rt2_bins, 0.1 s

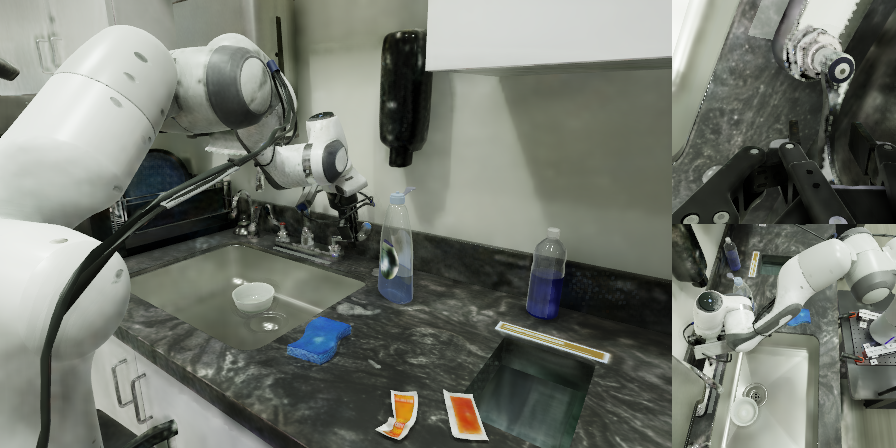R 808 123 59, 32 -5 -95, 90 34 29, 42. Camera -113 -431 422, 80 53 -28, 55 -84 -1

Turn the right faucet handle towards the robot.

0 128 128 128 128 128 128 136
